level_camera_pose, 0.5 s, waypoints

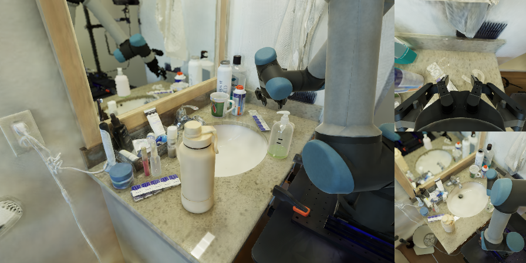R 346 403 913, 36 84 41, 79 -5 -61, 60. Camera 499, 0 51 86, 100 0 0
R586601478536584541579495439060

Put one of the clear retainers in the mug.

R589612497565570531543500410045
